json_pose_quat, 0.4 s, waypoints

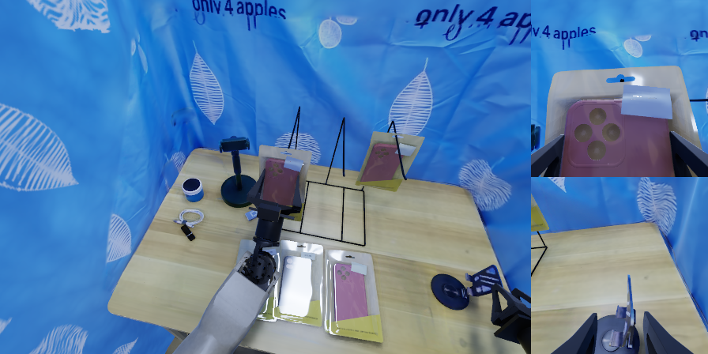R 336 -434 149, 93 -20 -32, -25 -96 -12, 35. L 563 26 245, 82 -22 53, -24 -97 -3, 77. Base. Camera 159 60 708, 66 0 -75, 1 -100 0
{"right": {"position": [0.336, -0.434, 0.149], "rotation": [0.024, 0.801, -0.136, 0.582], "gripper": 0.035}, "left": {"position": [0.563, 0.026, 0.245], "rotation": [0.101, 0.479, -0.072, 0.869], "gripper": 0.077}, "base": [0.000, 0.000, 0.000]}

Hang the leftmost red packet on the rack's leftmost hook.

{"right": {"rotation": [0.024, 0.801, -0.135, 0.582], "gripper": 0.036}, "left": {"position": [0.573, 0.023, 0.245], "rotation": [0.101, 0.475, -0.071, 0.871], "gripper": 0.036}}
